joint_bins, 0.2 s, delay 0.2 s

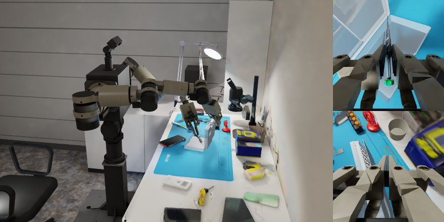R joints 3 94 124 13 -6 58 -53, 635 -119 136, 34 47 -81, 81 -58 0, 0. L joints -141 -117 153 -62 -26 63 2, 513 -97 57, 35 -60 -72, -93 -32 -18, 10. Camera 518 -1775 800, -10 93 -34, 99 10 0

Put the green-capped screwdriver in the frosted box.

128 128 128 128 128 128 128 0 131 127 130 132 131 124 128 0
